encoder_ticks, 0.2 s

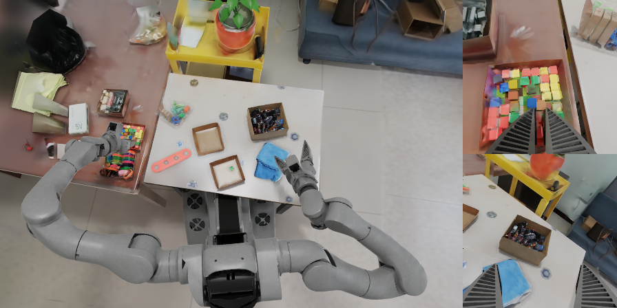R joints -138 -62 66 -168 113 -62 -56, 378 -266 248, 79 0 -61, 30 -88 38, 119. L joints -42 72 157 -93 -94 32 -5, 551 435 46, 41 -12 -91, -30 -95 -1, 12. Camera 31 -15 1329, 31 -1 -95, -8 -100 -1
478,1347,2799,138,3338,1344,1406,119,1574,2866,3833,987,977,2414,1989,12

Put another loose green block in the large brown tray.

478,1347,2799,138,3338,1344,1406,120,1564,2869,3836,985,978,2422,1987,11
